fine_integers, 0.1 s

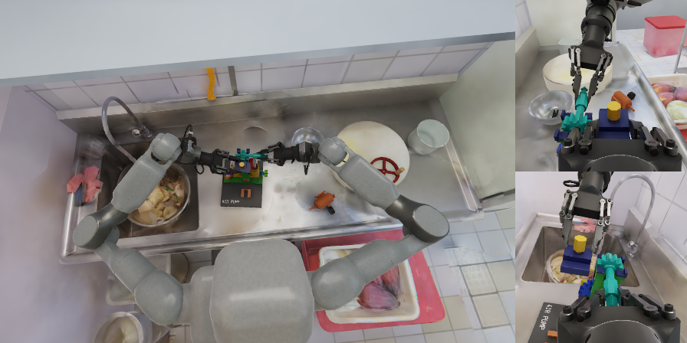R 494 -69 300, 22 85 -48, 96 -12 23, 20. L 447 3 320, -11 -85 -51, -99 13 0, 44. Camera 75 -44 1285, 34 -2 -94, -10 -100 -2
49410,-6927,29969,-16402,-16656,-11989,1999,44699,333,32020,14680,-16741,8346,4368

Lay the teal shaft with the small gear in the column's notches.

49415,-6849,29497,-16474,-16670,-11877,0,44696,337,32026,14689,-16751,8345,0
